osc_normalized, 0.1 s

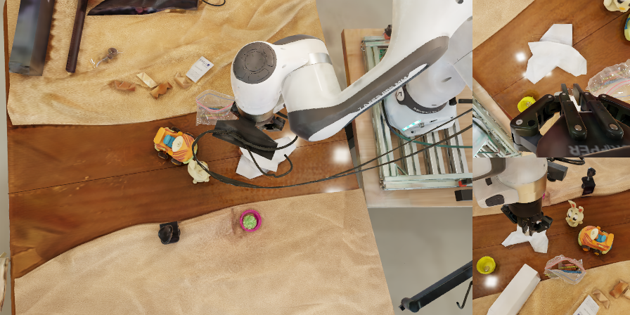R 459 84 147, -8 -1 -100, 90 -44 -7, 17. Camera 525 344 974, -1 -21 -98, -100 5 0

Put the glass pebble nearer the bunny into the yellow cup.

[-0.082, -0.028, -0.023, 0.001, 0.004, 0.034, 0.99]
